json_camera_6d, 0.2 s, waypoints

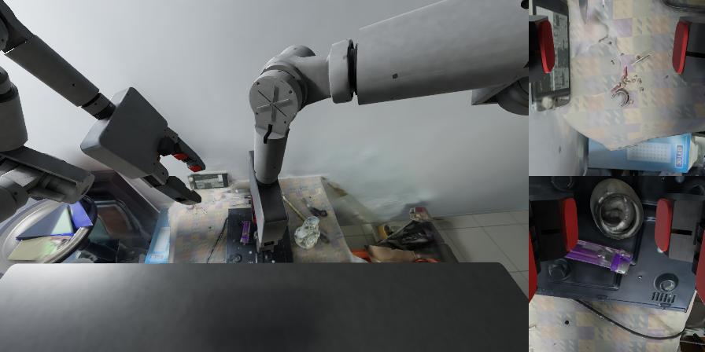R -13 178 573, -6 61 79, 18 79 -59, 74. L -220 22 581, 30 51 81, 3 84 -54, 106. Base. Head 0 52. Camera 638, 1 -61 -79
{"right": {"position": [-0.013, 0.178, 0.573], "rotation": [0.981, -0.112, 0.157, 0.184, 0.786, -0.590], "gripper": 0.074}, "left": {"position": [-0.220, 0.022, 0.581], "rotation": [0.954, -0.186, -0.235, 0.030, 0.839, -0.543], "gripper": 0.106}, "base": [0.000, 0.000, 0.000], "head": [0.000, 0.906]}

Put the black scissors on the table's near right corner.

{"right": {"position": [-0.009, 0.169, 0.566], "rotation": [0.982, -0.110, 0.156, 0.182, 0.787, -0.589], "gripper": 0.070}, "left": {"position": [-0.220, 0.022, 0.581], "rotation": [0.954, -0.187, -0.234, 0.031, 0.840, -0.542], "gripper": 0.106}, "base": [0.000, 0.000, -0.001], "head": [0.000, 0.905]}
